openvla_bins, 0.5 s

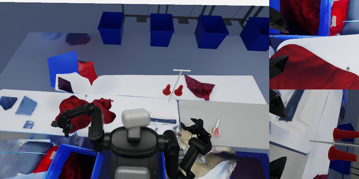R 456 275 1277, -26 -34 90, 94 -30 15, 92. L -651 437 1425, -23 53 82, 17 -80 57, 57. Camera 1464, 0 -53 -85

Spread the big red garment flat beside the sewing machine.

128 128 128 128 128 128 255 128 129 128 128 128 128 166
